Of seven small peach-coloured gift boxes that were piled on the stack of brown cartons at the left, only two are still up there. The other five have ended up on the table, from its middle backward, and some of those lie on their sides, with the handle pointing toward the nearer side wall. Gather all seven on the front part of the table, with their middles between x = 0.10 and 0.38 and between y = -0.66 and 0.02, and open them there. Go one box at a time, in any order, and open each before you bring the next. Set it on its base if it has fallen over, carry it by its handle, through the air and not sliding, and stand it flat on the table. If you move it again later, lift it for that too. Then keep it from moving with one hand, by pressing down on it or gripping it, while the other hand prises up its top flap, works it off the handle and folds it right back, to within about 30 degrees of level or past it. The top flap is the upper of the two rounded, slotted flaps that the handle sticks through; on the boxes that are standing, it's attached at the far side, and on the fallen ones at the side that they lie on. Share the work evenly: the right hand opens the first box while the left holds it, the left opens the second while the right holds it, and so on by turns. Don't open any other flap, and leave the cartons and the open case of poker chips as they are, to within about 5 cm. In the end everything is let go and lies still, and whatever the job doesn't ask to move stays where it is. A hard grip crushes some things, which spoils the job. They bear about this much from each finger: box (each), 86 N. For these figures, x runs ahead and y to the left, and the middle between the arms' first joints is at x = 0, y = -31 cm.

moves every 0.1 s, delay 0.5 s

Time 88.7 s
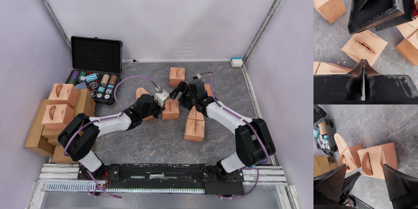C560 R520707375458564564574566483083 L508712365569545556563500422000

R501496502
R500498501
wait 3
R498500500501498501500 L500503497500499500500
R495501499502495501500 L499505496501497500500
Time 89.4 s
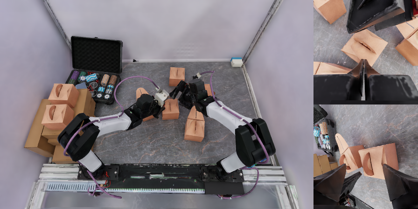C560 R520707376457563565574566484083 L508712365569545556563500422000

R494504500502494501500 L499509494501495500500
R494508499502494501500 L498514491501494500500
R496510499501496501500 L496515492500495501500
R498514498 L495515495500496501500
R500518496497498499500 L494513498500497501500
R502522495496499498500 L494514498
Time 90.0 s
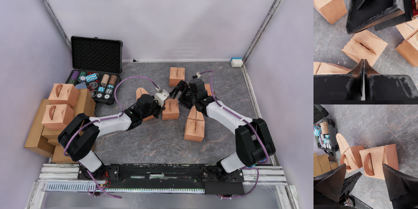C560 R520706376456562565574566487083 L508711365569544557564500423000

R503523494495499498500 L494515496
R503522494495500498500 L495515496
R503521494495500499500 L495515496
R503521494495500498500 L495514495
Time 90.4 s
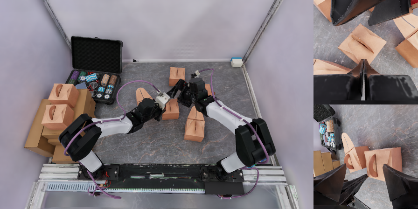C560 R518703377452558566573568493083 L508714363567544560566501425000

R503521494495500498500 L494514495
R503521494495500498500 L493515494498499502500
R503519494496500499500 L493515494497499503500
R502512496 L494514494497499503500
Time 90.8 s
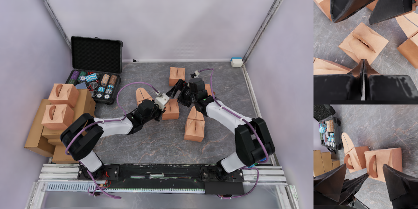C560 R517704377452557566573568494083 L508715364567542561567501426000

R501503499 L494514494497499503500
R499497502 L494514494497499503500
R499497502 L494514494497500503500
R499497501 L494514494496500504500
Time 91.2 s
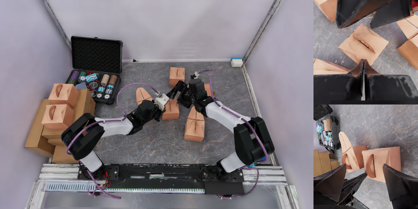C560 R518708376453560564574567492083 L508715364567540562568501426000

L495514495496500504500
L495514495496500505500
L495513495496500504500
L495513495496500504500
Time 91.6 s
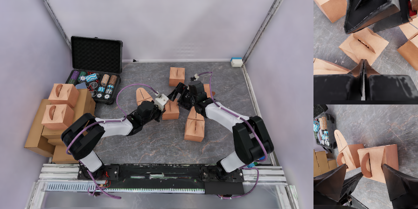C560 R518710376453561564574567491083 L508715364567539563568501427000

L495513495496500504500
L495512495497500504500
L495511496497500504500
L495511496497500504500
L496511496497500504500
L496511496497500504500
L496511496497500503500
L496511496497500503500
L496511496497500503500
L496511496497500503500
L496511496497500503500
L496511496497500503500
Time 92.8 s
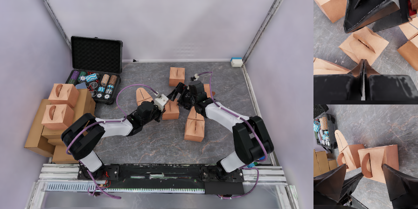C560 R518709376453561564574567491083 L508715364567539563568501427000

R500501501 L496511496497500503500
R500503501 L496511496497500503500
R501507501 L497511496497500503500
R500510501 L498512496497501504500
R499512502 L500512496497500503500
R497515501 L501513496497501503500
R494514500 L501513496497501503500
R491511500 L501513496497501503500
R490505500 L501513496496501503500
R489498500 L500513496496501503500
R489492502 L499512496496501503500
R489486503 L498511496496501503500
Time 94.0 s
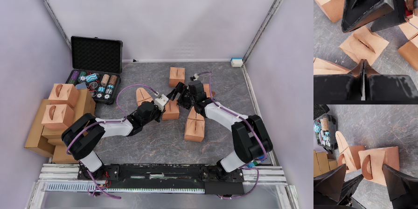C560 R518710377452560565573567492083 L508715364566539564569501427000

R488479508 L496511496496501503500
R491478512 L495510496496501503500
R496483523497500498500 L495511496496501503500
R499491531496500498500 L496511495496501503500
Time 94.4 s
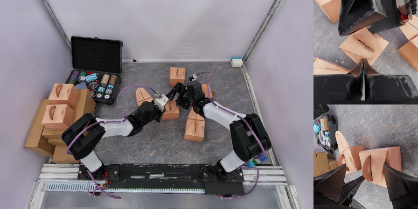C560 R516710377453560564574567491083 L508715364566539564569501428000

R501501525495500497500 L496511494496502504500
R503519525495500497500 L496511494496502504500
R502530524496499497500 L496511495496501504500
R500528521497499497500 L496511495496501504500
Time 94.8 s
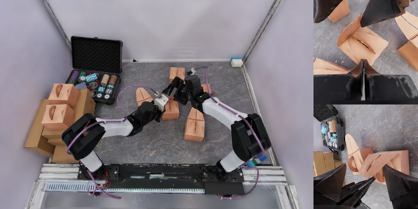C560 R512701381451557566572569494083 L508715364566539564569501428000

R500532521499499497500 L496511495496501504500
R499529519 L496511495496501503500
R501506514504498500500 L496502495496502503500
R505486509504498500500 L496493494496502503500
